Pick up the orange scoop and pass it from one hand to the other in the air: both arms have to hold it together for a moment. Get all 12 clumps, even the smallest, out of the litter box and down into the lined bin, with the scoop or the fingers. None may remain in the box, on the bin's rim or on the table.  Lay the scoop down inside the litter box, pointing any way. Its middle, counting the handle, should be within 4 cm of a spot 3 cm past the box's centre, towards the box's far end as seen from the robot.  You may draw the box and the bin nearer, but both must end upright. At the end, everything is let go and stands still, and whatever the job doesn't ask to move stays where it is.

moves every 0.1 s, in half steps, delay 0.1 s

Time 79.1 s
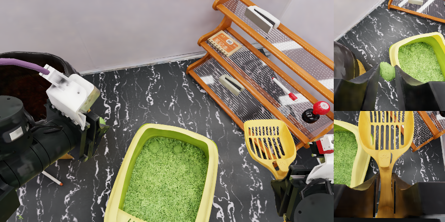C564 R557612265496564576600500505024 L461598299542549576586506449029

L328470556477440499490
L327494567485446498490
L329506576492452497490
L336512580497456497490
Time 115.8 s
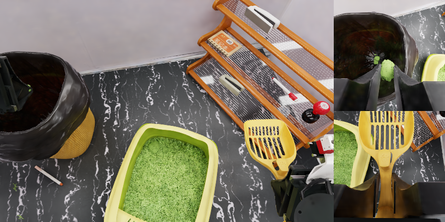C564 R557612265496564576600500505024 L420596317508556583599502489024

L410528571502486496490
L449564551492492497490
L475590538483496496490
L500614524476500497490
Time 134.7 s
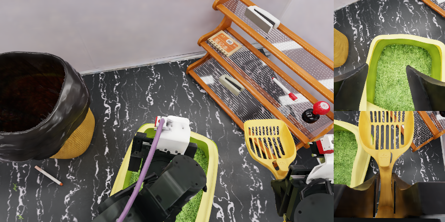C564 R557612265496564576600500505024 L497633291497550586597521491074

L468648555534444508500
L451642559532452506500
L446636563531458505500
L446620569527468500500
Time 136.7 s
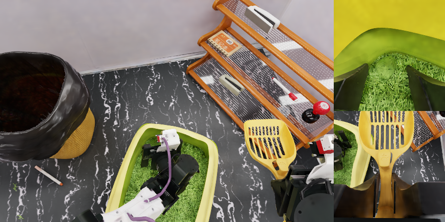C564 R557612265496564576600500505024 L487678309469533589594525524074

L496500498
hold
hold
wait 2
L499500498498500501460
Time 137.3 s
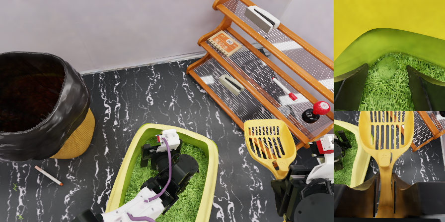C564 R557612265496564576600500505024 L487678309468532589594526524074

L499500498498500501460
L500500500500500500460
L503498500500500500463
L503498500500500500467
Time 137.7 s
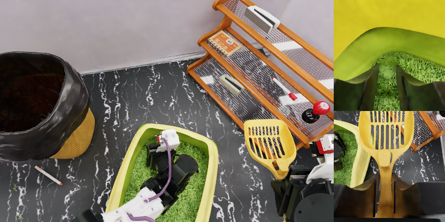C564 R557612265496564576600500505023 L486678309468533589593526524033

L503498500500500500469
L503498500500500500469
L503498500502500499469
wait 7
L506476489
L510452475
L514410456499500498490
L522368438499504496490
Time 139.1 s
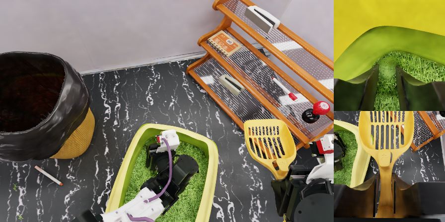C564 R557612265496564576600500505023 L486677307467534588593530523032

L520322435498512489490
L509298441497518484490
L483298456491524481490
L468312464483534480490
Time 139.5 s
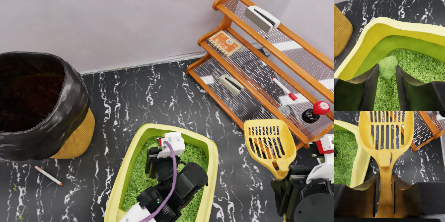C564 R557612265496564576600500505023 L489654299473534590595526518032

L443334475477540483490
L423348485472544487490
L408360493474548488490
L408366493474554488490
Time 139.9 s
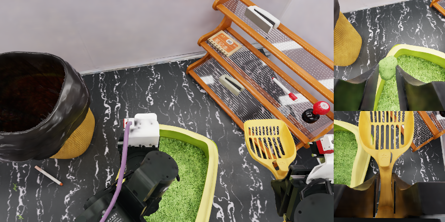C564 R557612265496564576600500505023 L478626297488542590599516506032

L410374494474558488490
L412376494475560487490
L408390501478554487490
L405406507479550489490
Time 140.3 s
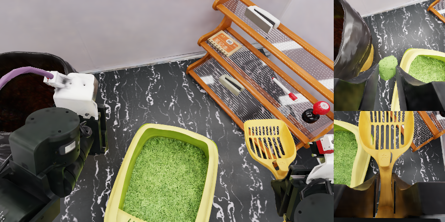C564 R557612265496564576600500505023 L458604301504549587599509490032

L403448529481536490490
L401484548482526492490
L398512560488512492490
L395514571496502493490
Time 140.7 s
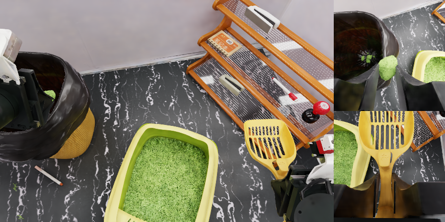C564 R557612265496564576600500505023 L435593308510554584599505486032

L392506580505494493490
L388496591510490494490
L403506583510490494490
L419520574506490495490
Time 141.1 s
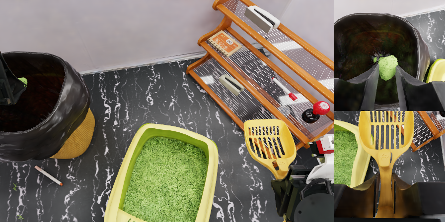C564 R557612265496564576600500505023 L413598320502557582600503496032

L457560551493496495490
L483578544489502496490
L502600530482504497490
L508618525479504497490
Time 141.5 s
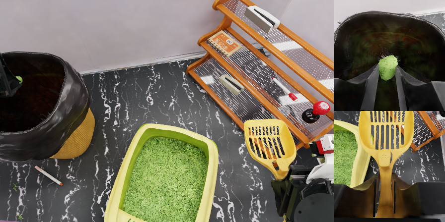C564 R557612265496564576600500505023 L405610327498563577600501502032

L511602525483504499539
L510580526489506499539
L513536526500506500536
L514506525507508499500
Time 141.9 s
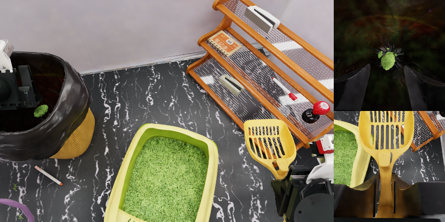C564 R557612265496564576600500505023 L404627327497574567600501504068

L514494522509508498500
L513492521509508498500
L514492519509508498500
L514492519509508498500
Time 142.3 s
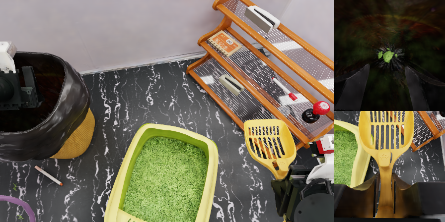C564 R557612265496564576600500505023 L404629327497575566600501504070

L514492519509508498500
L513494515506506498500
L511498509505504496500
L505498503
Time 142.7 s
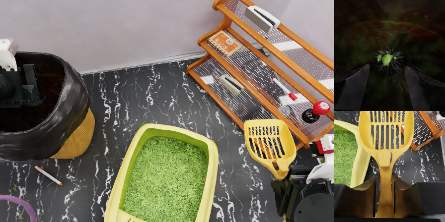C564 R557612265496564576600500505023 L405628329498573569600501501070

L501496502
hold
L499498496
L498500494
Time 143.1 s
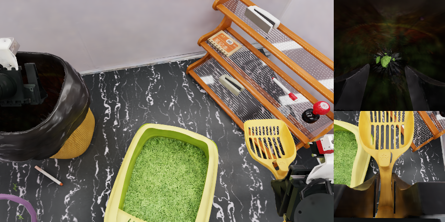C564 R557612265496564576600500505023 L406628330500572570600500500070

L499500496
L499500496
L498500494
L499500496
L497498497
L497492497
L497492497
L499492498
L499492498
L499492498
L499492498
L497466497507500502514
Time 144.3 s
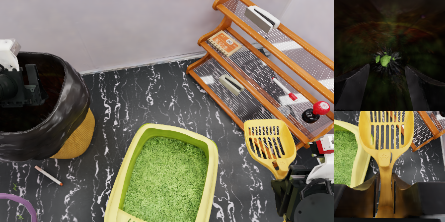C564 R557612265496564576600500505023 L406629330500572569600500500070

L496438495514500501514
L492388494525500502510
L492346491535500504500
L501328477538504501500
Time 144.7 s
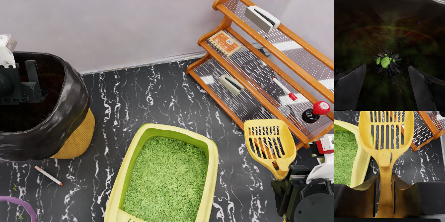C564 R557612265496564576600500505023 L405620331499567574600501500083

L512332465535506501500
L548376442523514499500
L578418431511520498500
L616462411499528498500
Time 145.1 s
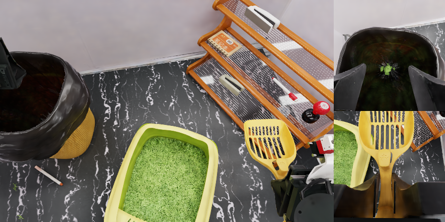C564 R557612265496564576600500505023 L406597327500552585600503499083

L648484404493534498500
L664498401490540498500
L661502401489538499500
L654516402489536499500
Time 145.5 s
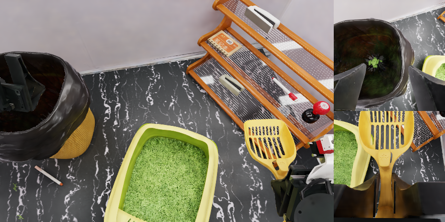C564 R557612265496564576600500505023 L428591313514552584598503482083

L652530403489532499500
L645554407490528501500
L640562417494522500500
L632574432502518499500
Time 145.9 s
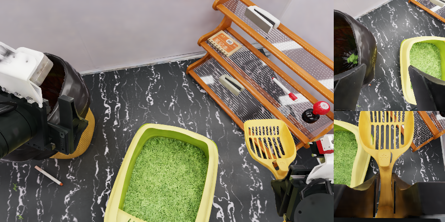C564 R557612265496564576600500505023 L457597293533557575591501459083

L628576443507514496500
L628580451510510494500
L627576457512508492500
L627578463513508491500
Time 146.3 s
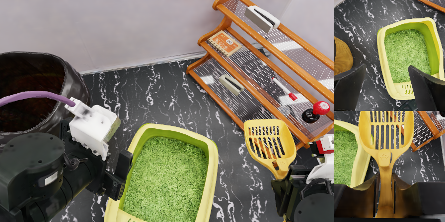C564 R557612265496564576600500505023 L479613279543559569585500447083

L623584467515508490500
L602606477516508488500
L586620486516510488500
L553634506518510487500
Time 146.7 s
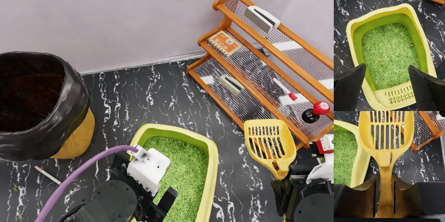C564 R557612265496564576600500505023 L494630271549558565579501439083

L533634522519512486500
L523636535519514486500
L524638543519518486500
L535624555518514487500
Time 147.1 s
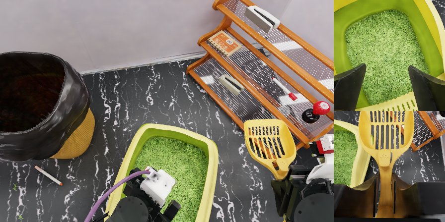C564 R557612265496564576600500505023 L496655269553556564577500436083

L545608557518512487500
L552570553518510487500
L547546547519508488500
L534530539516506491500
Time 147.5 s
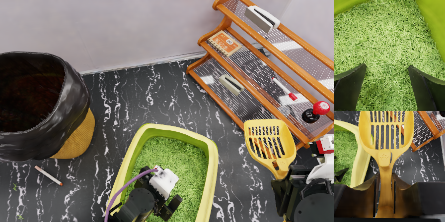C564 R557612265496564576600500505023 L501677275557554562574500432083

L526526533513504494500
L517518525510504496500
L512508519509502498500
L509498516507502496500
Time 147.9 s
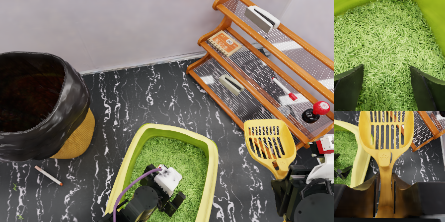C564 R557612265496564576600500505023 L503680277559551563573500432083

L508498515506502498500
L505504512
L504506510
L502506509
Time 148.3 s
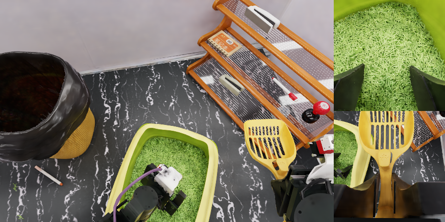C564 R557612265496564576600500505023 L504679278560549564573500432083

L502504506
L502498506
L504496505
hold
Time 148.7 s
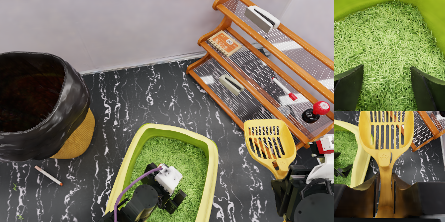C564 R557612265496564576600500505023 L504680279560548564573501431083

hold
L499504498
L499504498
L497504497
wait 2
L499502498498500501460
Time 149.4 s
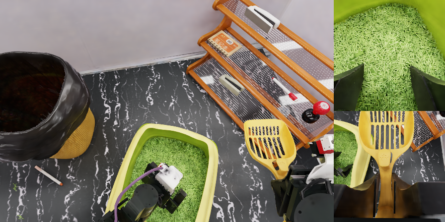C564 R557612265496564576600500505023 L504680279560548564572501431083

L499502498498500501460
L499502498500500500460
L499502498500500500460
L499502498498500501460
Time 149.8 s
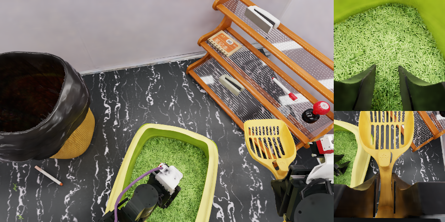C564 R557612265496564576600500505023 L504680279560548564572501431024

L499502498500500500476
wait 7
L493488492
L489474488
L483454480498500501540
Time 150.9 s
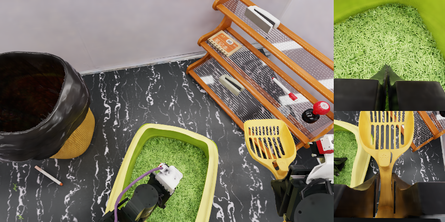C564 R557612265496564576600500505023 L504680279560548564572501431000

L476434476500500500540
L472438474500500500540
L465460469497500503526
L462498472491500508522
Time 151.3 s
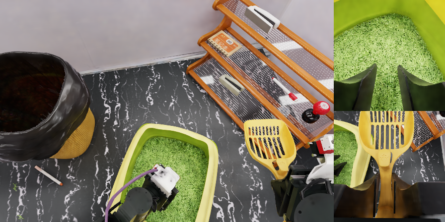C564 R557612265496564576600500505023 L502670278561544566572501431046

L465518475489500509513
L477532489491500508500
L487538498494502505500
L497538505
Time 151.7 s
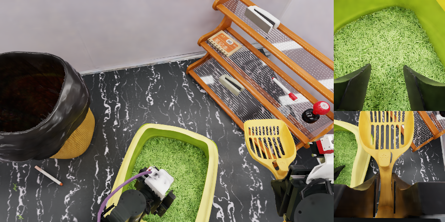C564 R557612265496564576600500505023 L498671276560547564573501432063

L501544510
L505532509
L508520509
L508510509
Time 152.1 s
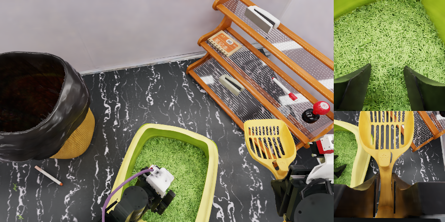C564 R557612265496564576600500505023 L498678277559551563573501431063

L508510509
L508510509
L508512509
L507506508
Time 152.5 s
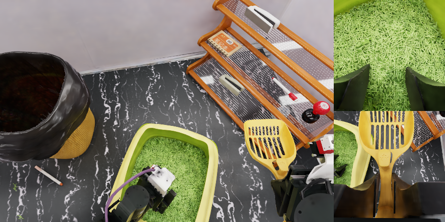C564 R557612265496564576600500505023 L499681277560550563572501431063

L505500506
L503500503
hold
hold
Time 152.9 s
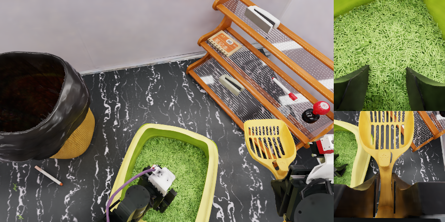C564 R557612265496564576600500505023 L500681278560549563572501431063

L501500502500500500460
L501500502500500500460
L501500502500500500460
L501500502500500500474
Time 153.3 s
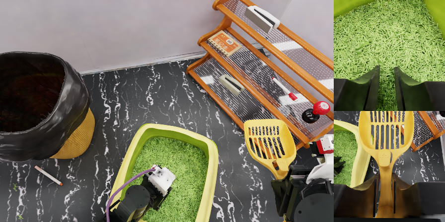C564 R557612265496564576600500505023 L500681278560549563572501431023

L501500502500500500479
L501500502500500500493
hold
hold
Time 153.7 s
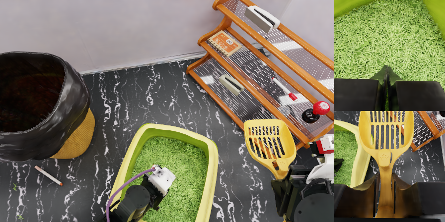C564 R557612265496564576600500505023 L500681278560549563572501431000

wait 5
L496488495
L492476491
L487460485498500501540
L481444479498498501540
L491436481502498499540
L498444480502498499540
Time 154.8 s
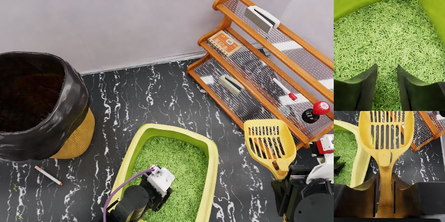C564 R557612265496564576600500505023 L499675277560548564572501431041

L517466483498498501540
L531476486497498503529
L549480492498498501507
L553486496
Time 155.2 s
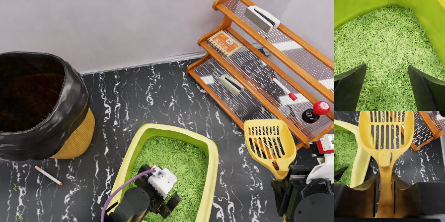C564 R557612265496564576600500505023 L501671276561549563571502430082

L544510501497494500500
L535528504496494501500
L522534507496494501500
L521526511500494497500
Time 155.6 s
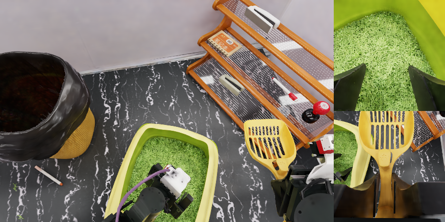C564 R557612265496564576600500505023 L508674276560551562571502430083

L522512516505494493500
L523502517506496492500
L523496514508496491500
L522492513508496491500
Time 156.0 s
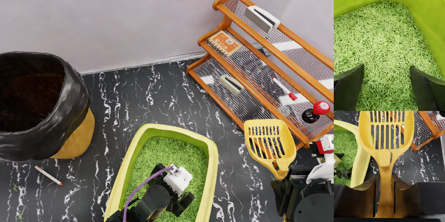C564 R557612265496564576600500505023 L509680277558554561572502430083

L521492511508496491500
L519494510506496492500
L519496510506498492500
L517500507505498493500
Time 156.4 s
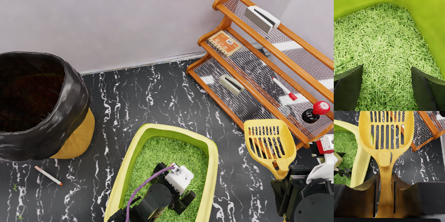C564 R557612265496564576600500505023 L510681279559552563572502431083

L514500504503498495500
L508500501
L506500498
L505500496
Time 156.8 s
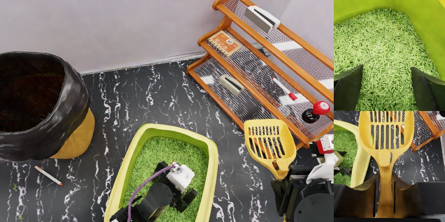C564 R557612265496564576600500505023 L511681280560549563572502431083

L505500496
L505500496
L505500496
L503500495
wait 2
